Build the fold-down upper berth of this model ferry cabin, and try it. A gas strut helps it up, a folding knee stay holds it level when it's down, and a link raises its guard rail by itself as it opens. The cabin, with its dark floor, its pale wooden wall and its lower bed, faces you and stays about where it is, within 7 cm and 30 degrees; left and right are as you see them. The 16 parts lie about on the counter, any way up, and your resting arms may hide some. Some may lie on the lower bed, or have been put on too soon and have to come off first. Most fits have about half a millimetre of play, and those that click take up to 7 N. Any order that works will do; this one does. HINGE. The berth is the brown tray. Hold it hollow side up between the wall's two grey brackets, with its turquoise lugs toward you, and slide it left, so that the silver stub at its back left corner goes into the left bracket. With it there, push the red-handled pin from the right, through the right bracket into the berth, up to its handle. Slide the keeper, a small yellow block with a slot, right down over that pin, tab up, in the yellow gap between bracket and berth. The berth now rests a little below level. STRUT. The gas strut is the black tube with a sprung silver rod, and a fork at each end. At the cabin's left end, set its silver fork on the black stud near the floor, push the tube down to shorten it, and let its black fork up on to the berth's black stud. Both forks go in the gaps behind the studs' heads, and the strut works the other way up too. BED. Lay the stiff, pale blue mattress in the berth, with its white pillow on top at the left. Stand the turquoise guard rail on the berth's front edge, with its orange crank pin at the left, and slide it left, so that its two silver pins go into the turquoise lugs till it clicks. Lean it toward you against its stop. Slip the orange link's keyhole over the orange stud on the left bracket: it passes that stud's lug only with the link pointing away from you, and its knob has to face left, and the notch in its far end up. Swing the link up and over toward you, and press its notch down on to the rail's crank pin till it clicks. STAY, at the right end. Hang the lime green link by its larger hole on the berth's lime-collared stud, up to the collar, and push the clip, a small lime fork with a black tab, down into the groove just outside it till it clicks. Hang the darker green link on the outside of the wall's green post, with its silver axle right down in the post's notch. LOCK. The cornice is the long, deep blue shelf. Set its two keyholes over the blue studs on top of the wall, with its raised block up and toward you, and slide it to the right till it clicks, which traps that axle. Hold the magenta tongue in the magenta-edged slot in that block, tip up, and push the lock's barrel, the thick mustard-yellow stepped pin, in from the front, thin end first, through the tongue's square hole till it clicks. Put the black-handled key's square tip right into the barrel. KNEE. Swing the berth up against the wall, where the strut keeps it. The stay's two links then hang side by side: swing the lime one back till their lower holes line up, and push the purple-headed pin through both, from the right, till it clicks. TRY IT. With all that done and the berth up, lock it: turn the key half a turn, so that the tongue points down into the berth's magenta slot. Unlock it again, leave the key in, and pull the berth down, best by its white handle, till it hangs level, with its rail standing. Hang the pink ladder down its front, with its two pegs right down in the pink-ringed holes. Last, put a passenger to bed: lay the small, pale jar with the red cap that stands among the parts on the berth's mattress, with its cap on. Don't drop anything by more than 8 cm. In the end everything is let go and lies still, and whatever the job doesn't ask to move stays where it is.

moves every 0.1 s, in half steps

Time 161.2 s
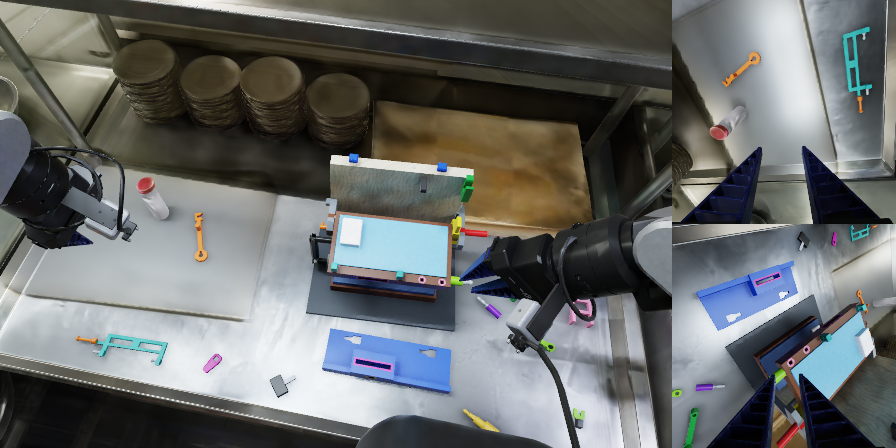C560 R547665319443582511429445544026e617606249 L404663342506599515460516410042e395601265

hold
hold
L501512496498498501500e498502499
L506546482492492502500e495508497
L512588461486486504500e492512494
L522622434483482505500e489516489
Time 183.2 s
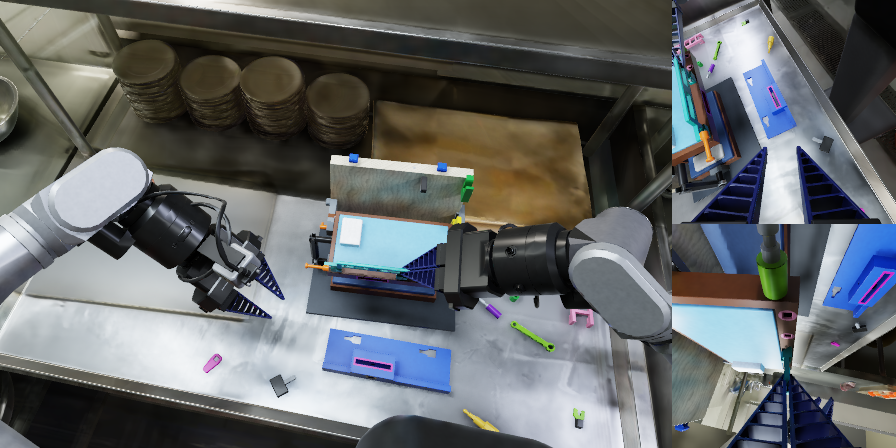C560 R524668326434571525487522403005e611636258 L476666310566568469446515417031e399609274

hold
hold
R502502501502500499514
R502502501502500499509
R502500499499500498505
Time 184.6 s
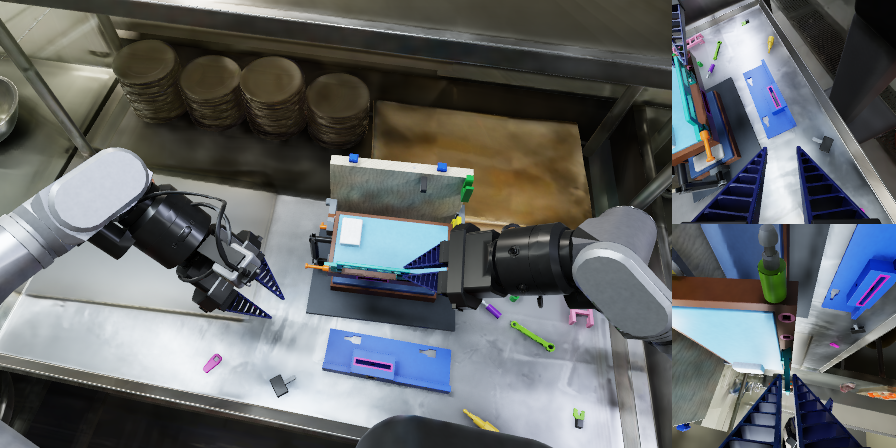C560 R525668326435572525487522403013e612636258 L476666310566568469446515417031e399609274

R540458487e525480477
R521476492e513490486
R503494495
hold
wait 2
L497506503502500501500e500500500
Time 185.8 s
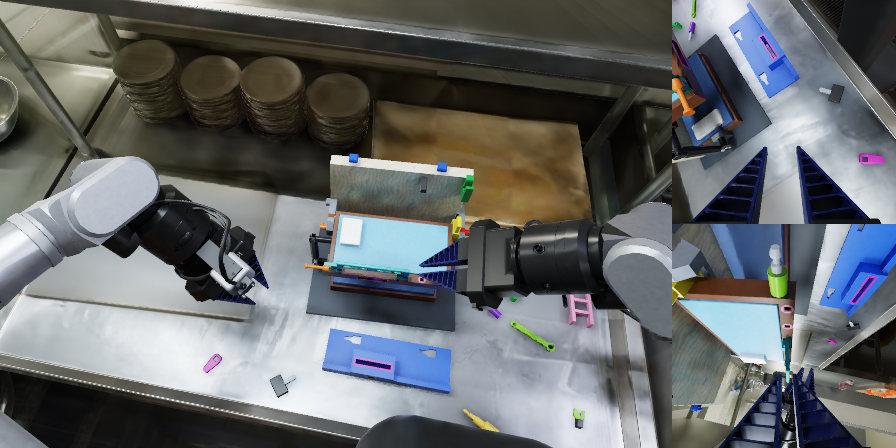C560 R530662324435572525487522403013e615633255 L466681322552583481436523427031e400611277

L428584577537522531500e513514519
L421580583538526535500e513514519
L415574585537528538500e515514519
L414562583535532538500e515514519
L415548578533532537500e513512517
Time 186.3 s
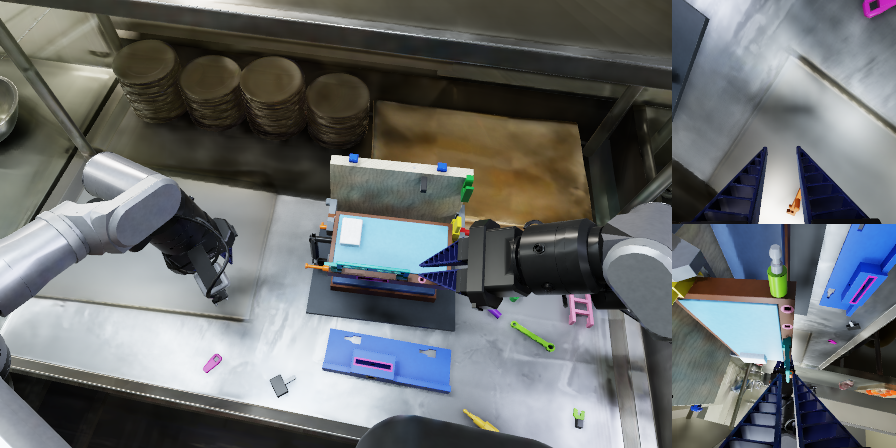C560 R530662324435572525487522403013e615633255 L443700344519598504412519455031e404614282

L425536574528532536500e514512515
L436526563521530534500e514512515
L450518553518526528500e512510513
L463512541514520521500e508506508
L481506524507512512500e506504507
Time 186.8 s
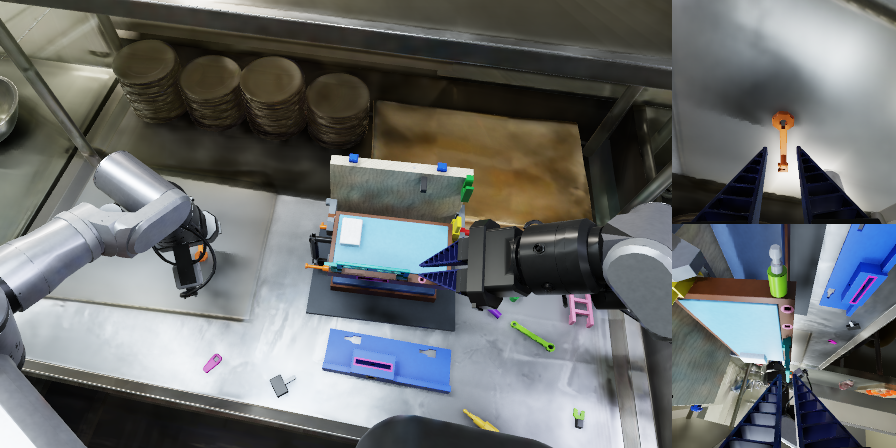C560 R530662324435572525487522403013e615633255 L429705358496598520402501478031e406616284

L496502509501504504500e503502503
hold
hold
hold
hold
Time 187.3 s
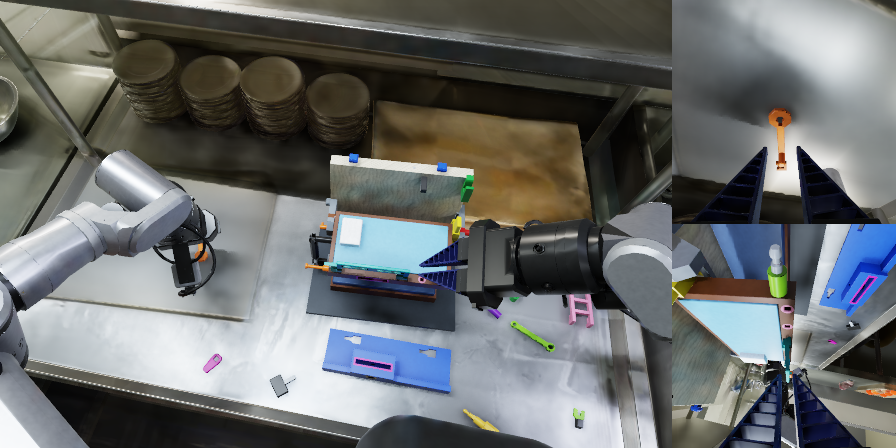C560 R530662324435572525487522403013e615633255 L428705359496598520402500479031e406617285

hold
hold
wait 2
L499510502
L497520503
L497526503
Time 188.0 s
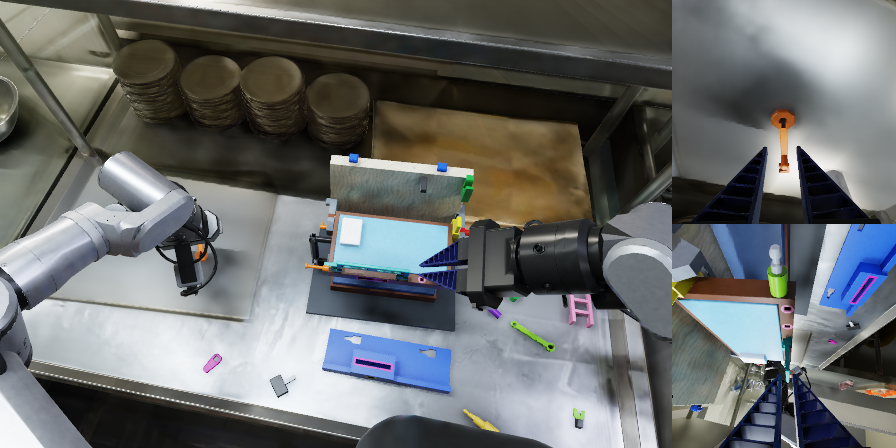C560 R530662324435572525487522403013e615633255 L429707360496598520402500480031e407617285

L494524502
L496516501
L496514501
L496514501
L496516499
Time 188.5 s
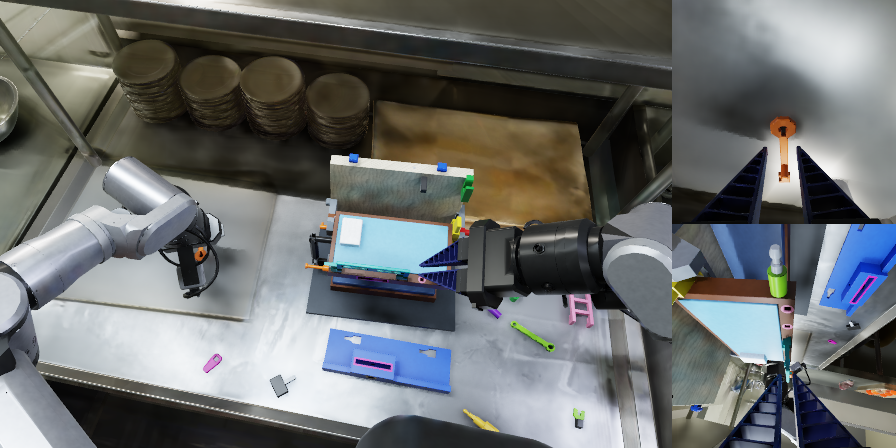C560 R530662324435572525487522403013e615633255 L429711360496598520402500480031e408619286

L496514499
L496512499
L496512499
L496512501
L496510499
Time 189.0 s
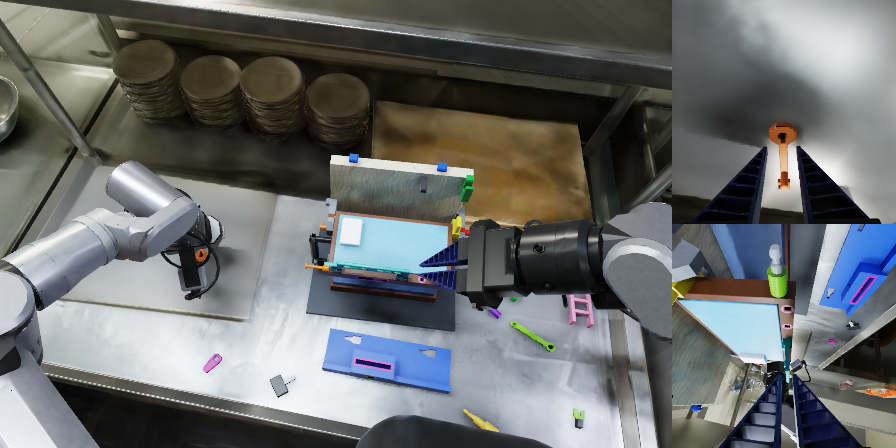C560 R530662324435572525487522403013e615633255 L429713361496598520402500480031e408621287

L496506499500500500468
L498504499500500500468
L498504499501500502482
L498504499501500502493
L499502498500500500493
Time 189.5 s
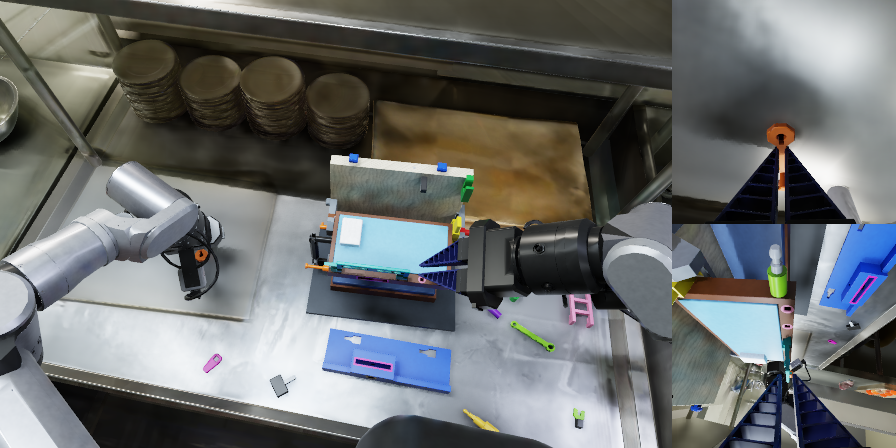C560 R530662324435572525487522403013e615633255 L428714361496598521402500480008e408621287

L499502496500500500493
L498502499
L498502499
L498502499
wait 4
L498486499e498494499
L498458499e494480493
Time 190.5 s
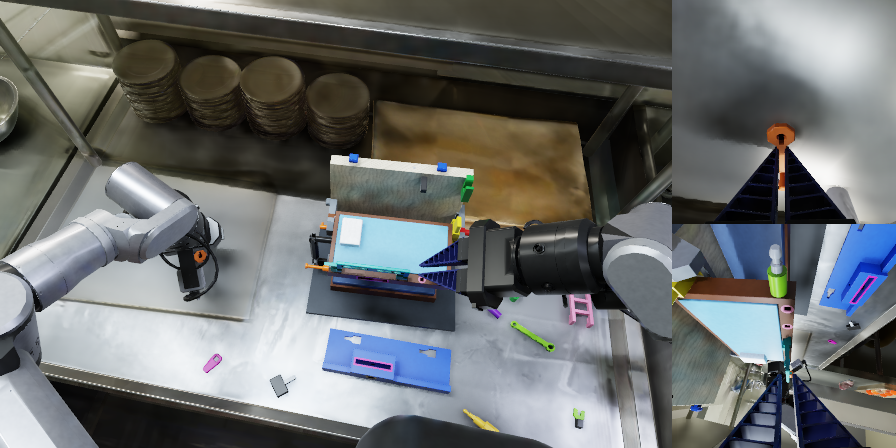C560 R530662324435572525487522403013e615633255 L428714360495598520402500480008e408620287

L501444502e494476493
L506462509e497486497
L508486506
L505494503
L505492503
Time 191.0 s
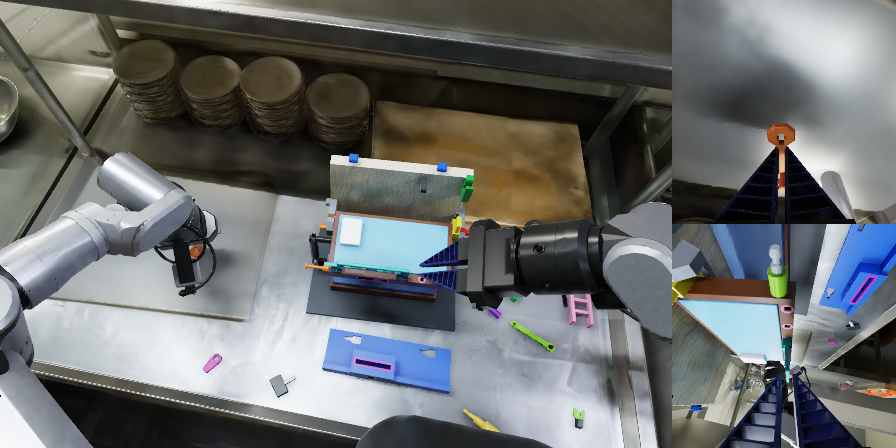C560 R530662324435572525487522403013e615633255 L428708360495598520402499480008e407618286

L503492505
L502492506
L501494504
L501496502
hold
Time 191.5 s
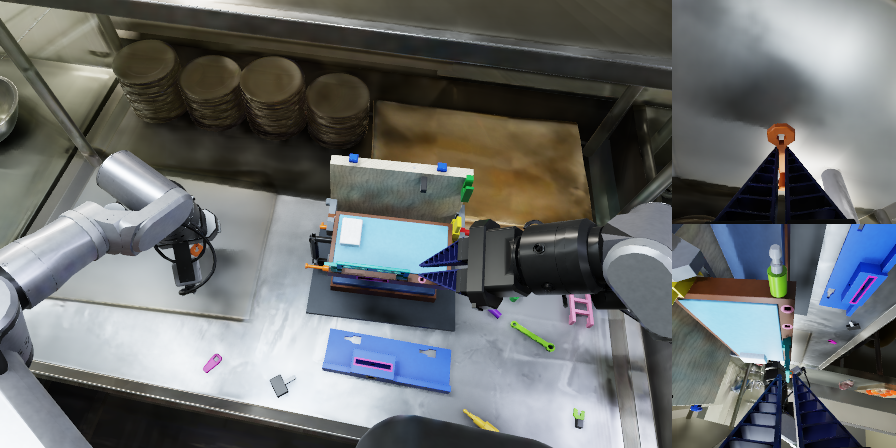C560 R530662324435572525487522403013e615633255 L428707360496598520402500480008e407618286

L502498506502498499492e502500501
L501498520508494498492e503502503
L501498541515486494493e505504505
L499498558521482492493e506506507
L499494573528478490493e508508508
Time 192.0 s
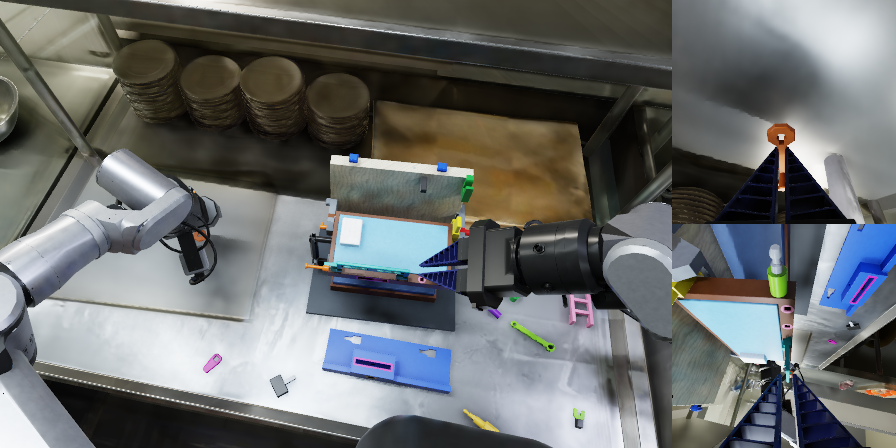C560 R530662324435572525487522403013e615633255 L428705370498594533405508469008e408618286

L502488584533476485492e508508508
L505482590534476481493e511510510
L506474594537476478493e511512510
L512466592540478473493e511512510
L517462587537482469493e511512510
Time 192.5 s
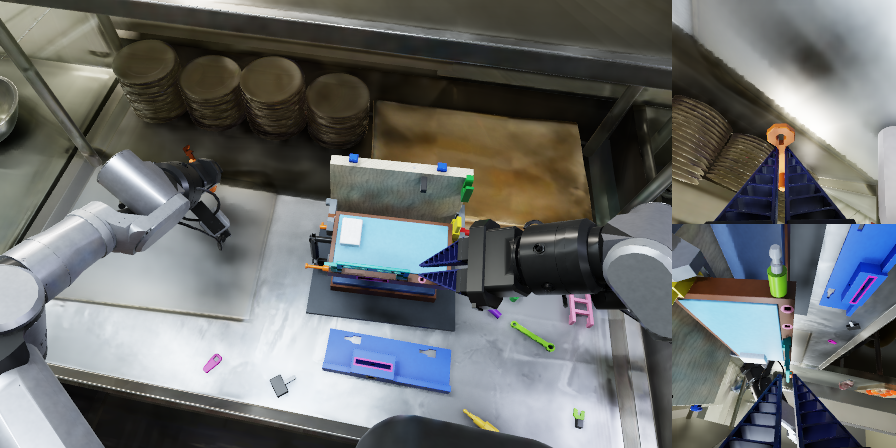C560 R530662324435572525487522403013e615633255 L431697395506577564419541458008e410620288

L525458578535488468493e513512511
L531454570534492466493e513512509
L538454556530498465493e511512510
L545454544526504464493e511512510
L548460531522506465493e510512508
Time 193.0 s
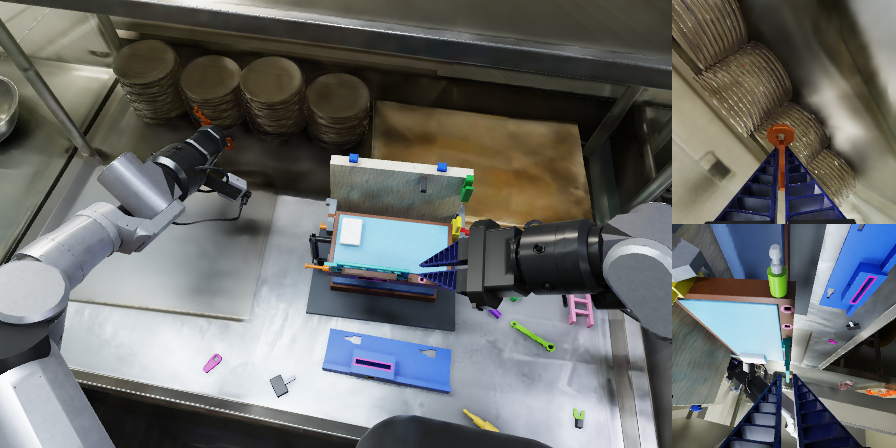C560 R530662324435572525487522403013e615633255 L441684411526551582440575472008e413623291

L547466521516508467492e510512508
L548470510511512470493e513506509
L542474503508512477492e510506506
L537480500505510480493e507508504
L528492497503508487493e505506505
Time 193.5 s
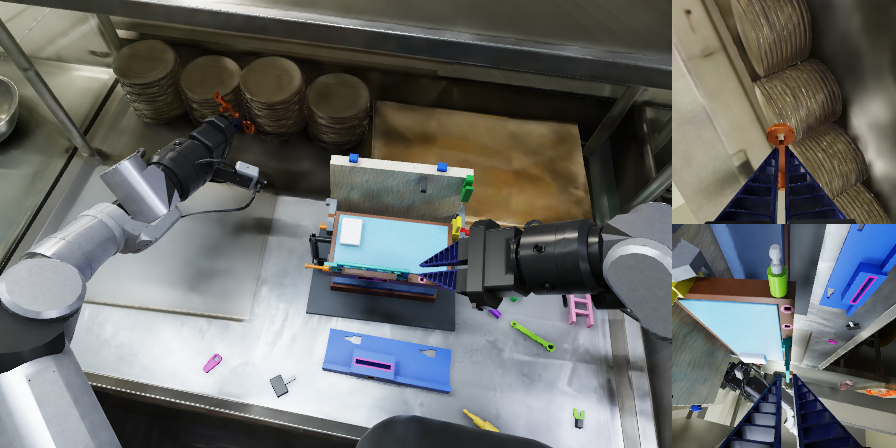C560 R530662324435572525487522403013e615633255 L452676413543535583459590484008e415625292

L514498496500506494493e502504501
L506504498e502504501
L502504499
L504504499
L504504499
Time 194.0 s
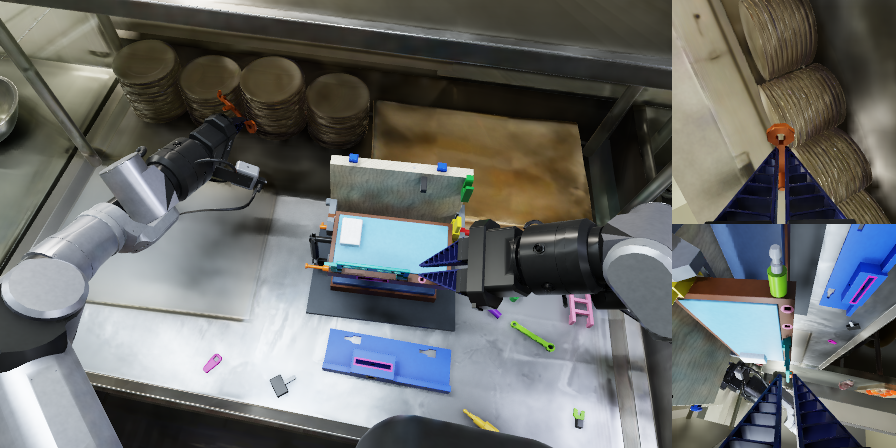C560 R530662324435572525487522403013e615633255 L453675412545534582460590485008e416625292

L501504498
L501504498
hold
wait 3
L504500499502502499492e500504500
L515498496503506497492e500506500
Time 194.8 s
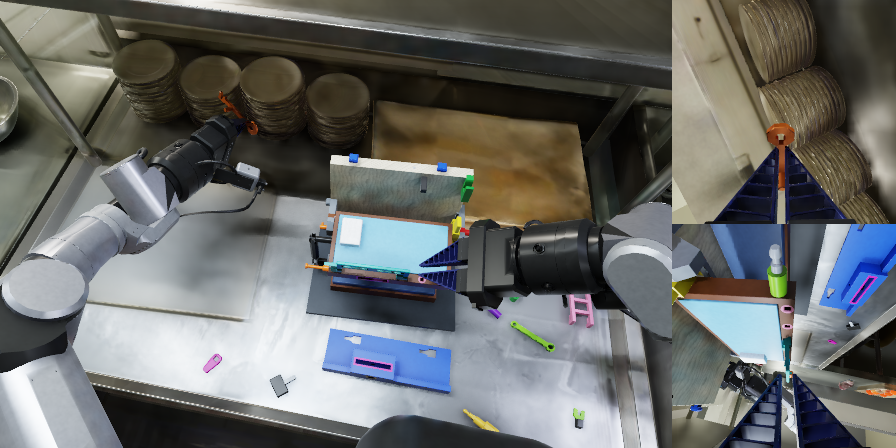C560 R530662324435572525487522403013e615633255 L453676412546534582460590485008e416626292

L530498488504512493492e502508501
L544496480505518488492e505510503
L552500470505524488492e505514503
L561502457505530486492e507518502
L566502445504534484492e507520502
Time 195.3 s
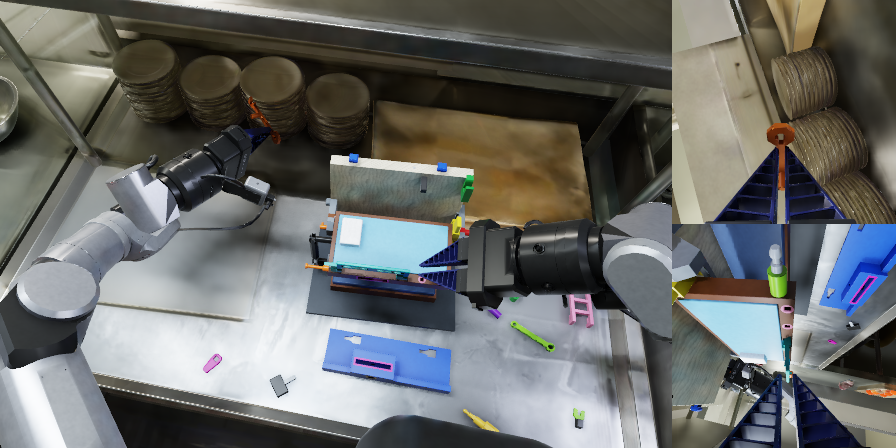C560 R530662324435572525487522403013e615633255 L468674403567523570469595499008e417629293

L567504434502536483492e507522502
L564504423499538482492e507522502
L559506412497540482492e509522502
L553508403496542485492e509522502
L545508399494542485492e508522500
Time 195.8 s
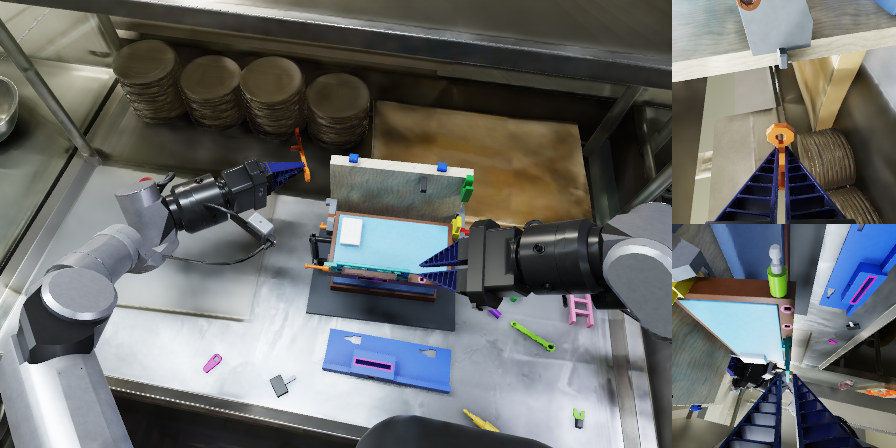C560 R530662324435572525487522403013e615633255 L485675380591510540486599506008e419635293

L534506402494538485492e508522500
L525506406492534486492e506520500
L517506415491532488492e506518500
L511504431492526492492e506516500
L504504451495518495492e504510499
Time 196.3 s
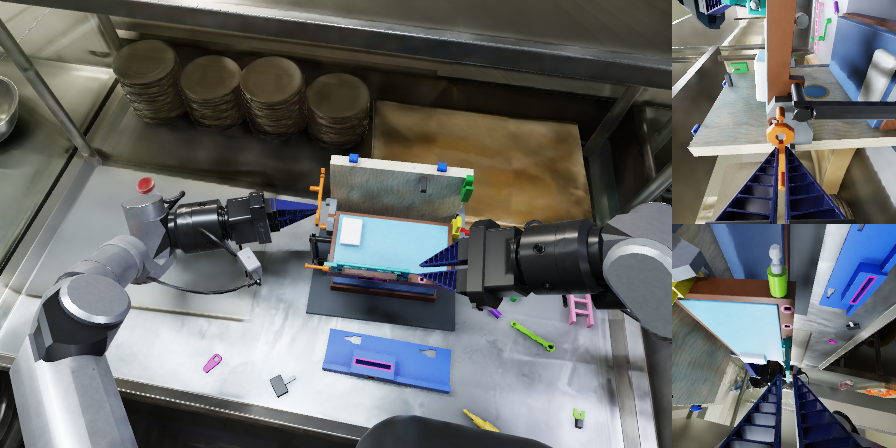C560 R530662324435572525487522403013e615633255 L491675359599502513498600502008e420639293

L501502471497510497492e502506499
L499502490e502504499
hold
hold
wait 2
L500502500498500499492
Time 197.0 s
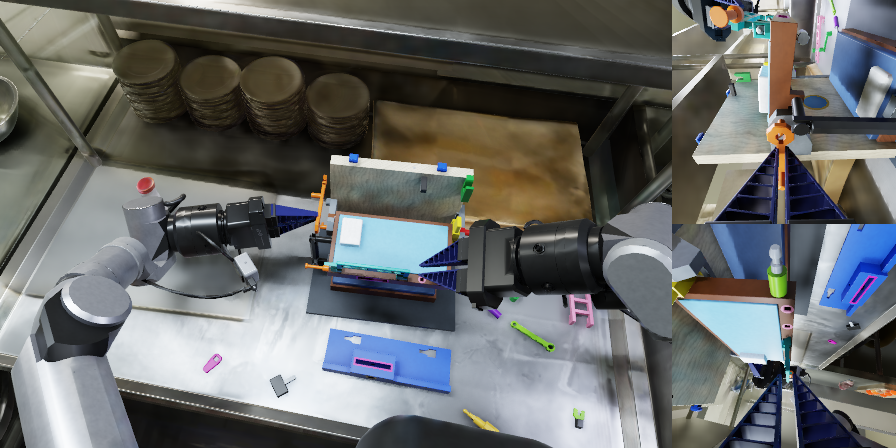C560 R530662324435572525487522403013e615633255 L491675356600500508500600501008e420639293

L502502499
hold
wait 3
L504500499
L506500498
L506498498
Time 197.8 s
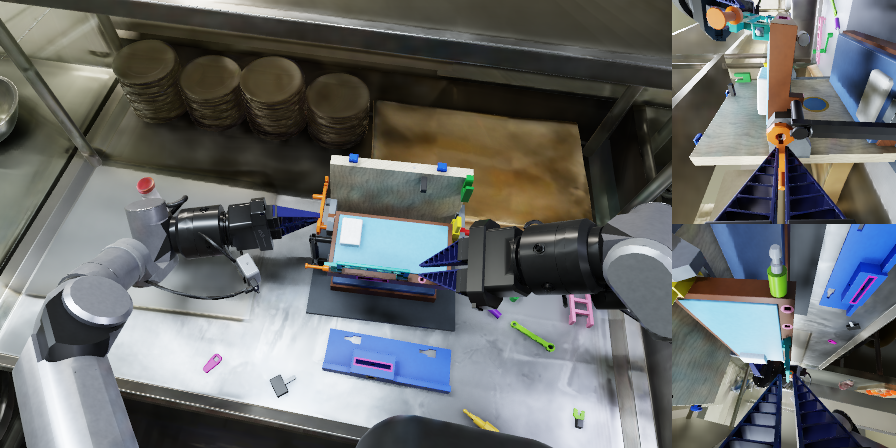C560 R530662324435572525487522403013e615633255 L492676356600500508500600500008e420640293

L506500500
L508500500
L508500498
L506500498
Le497508497
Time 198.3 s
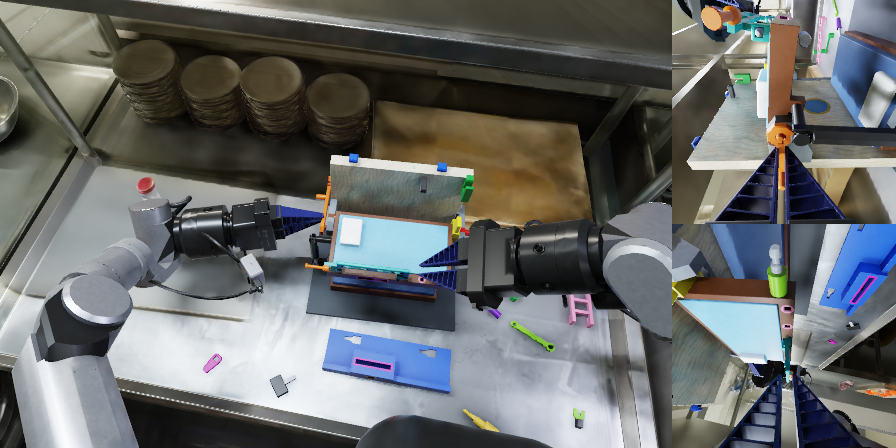C560 R530662324435572525487522403013e615633255 L493676355600500508500600500008e420639293

Le497510497
L496498501
hold
hold
L502500499
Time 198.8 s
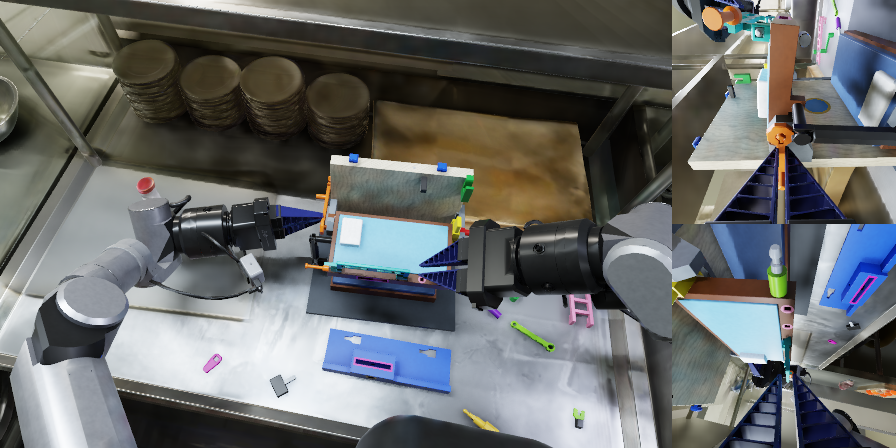C560 R530662324435572525487522403013e615633255 L493676355600500508500600500008e420640293

L504500499
L504500499
L504500499
L506500498
L506500498
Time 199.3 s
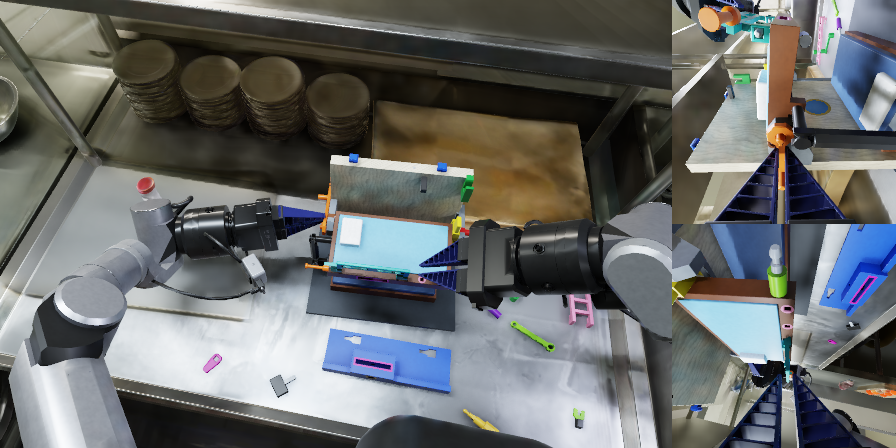C560 R530662324435572525487522403013e615633255 L494676355600500509500600500008e419640292

L504500499
hold
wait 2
L502500499500502500514
L502500499500502500507
hold
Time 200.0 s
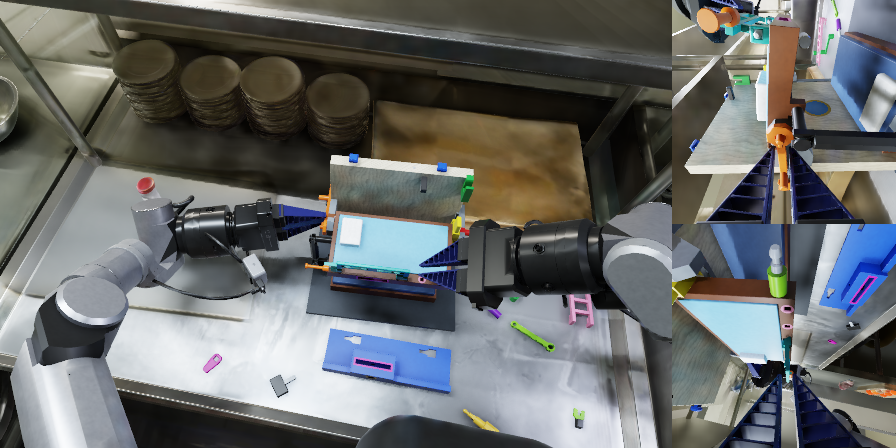C560 R530662324435572525487522403013e615633255 L494676355600500508500600500016e420640293

hold
hold
hold
hold
L502500506500490500500
L501500510500478500500
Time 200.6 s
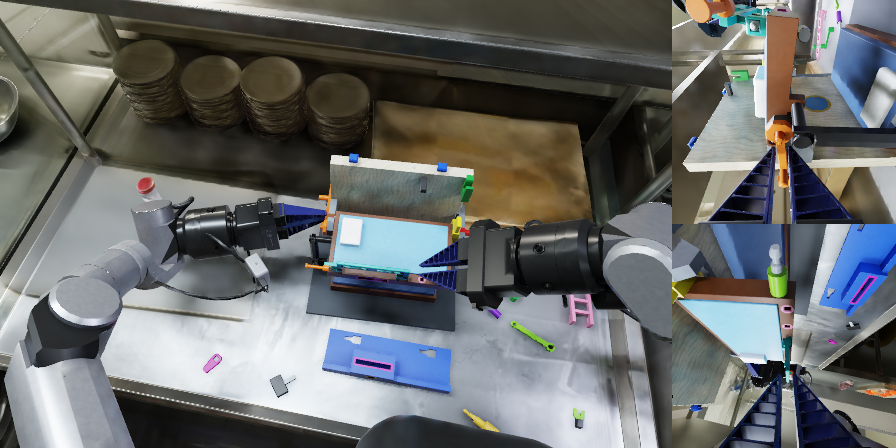C560 R530662324435572525487522403013e615633255 L494676357599500514500600500015e417638291

L502498506498474499500
L502500506496474499500
L502500506496474499500
L500502506498474499500
L500498500502486499500
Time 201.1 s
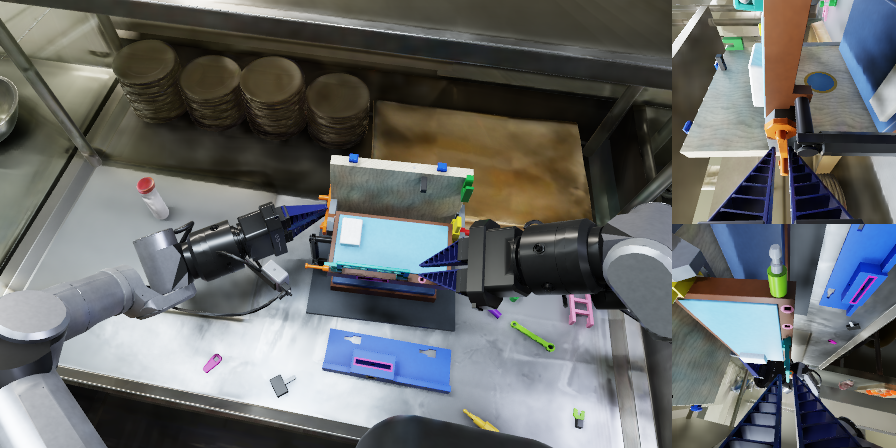C560 R530662324435572525487522403013e615633255 L495675360593500536500600499015e408634286

L503492495505498503500
L503488497509500504500
L503486497511500503500
L503488497516502506500
L505490497521504509500
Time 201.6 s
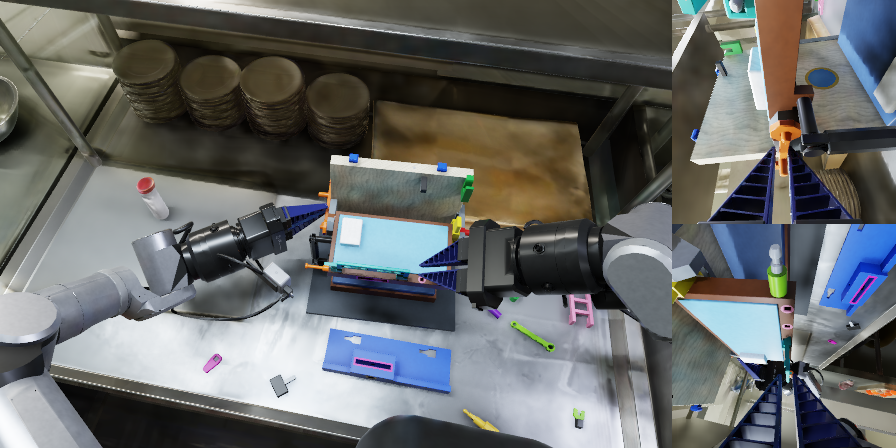C560 R530662324435572525487522403013e615633255 L495674359593501536495599510015e406633285

L504490499523504510500
L504490499523504508500
L504488499525506508500
L504490499525506510500
L504490499525506510500
